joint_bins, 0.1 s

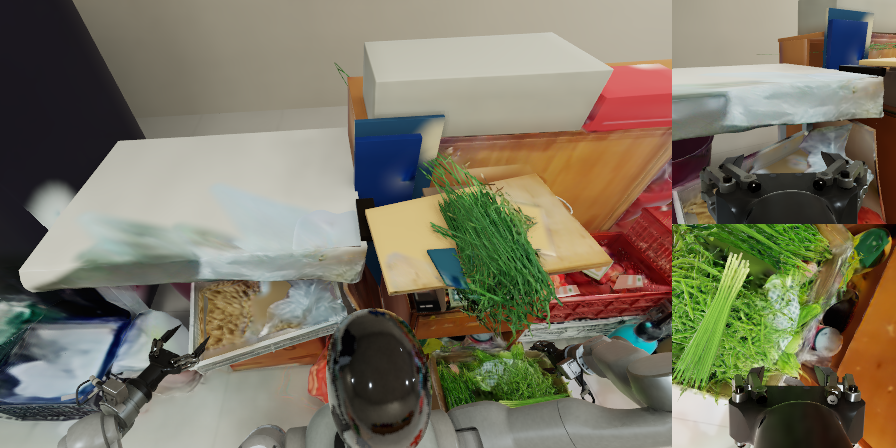R joints -54 -48 -34 108 -6 26 1, 256 -598 442, 35 2 -94, 85 41 33, 65. L joints 125 -54 -122 -120 -67 33 56, 307 446 695, 88 -40 -25, -41 -91 1, 97. Camera -117 50 1527, 69 -2 -72, -6 -100 -3

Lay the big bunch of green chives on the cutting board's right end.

117 132 129 119 146 137 113 172 128 128 128 128 128 128 128 255
